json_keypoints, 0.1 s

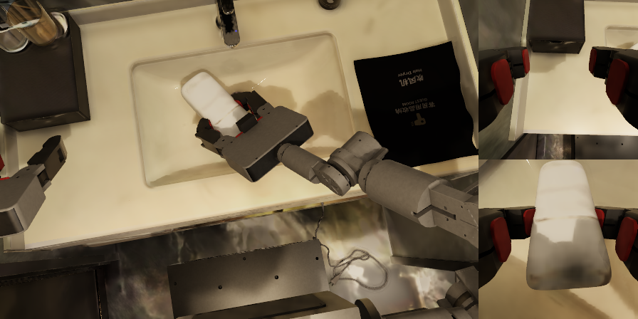R 543 3 420, 56 40 -73, 49 -87 -10, 56. L 463 400 650, 58 -1 -81, -1 -100 0, 106. Camera 214 7 1536, 18 -3 -98, -17 -99 0
{"right": {"points": [476.5, -44.4, 507.5, 524.8, 36.2, 423.7, 562.1, -29.7, 416.4]}, "left": {"points": [393.5, 400.2, 747.9, 462.4, 336.5, 650.1, 464.1, 462.5, 650.4]}}

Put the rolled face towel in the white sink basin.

{"right": {"points": [484.8, -43.2, 468.0, 535.4, 32.8, 383.6, 567.5, -23.6, 377.2]}, "left": {"points": [393.7, 400.4, 748.0, 462.6, 336.7, 650.2, 464.3, 462.7, 650.5]}}
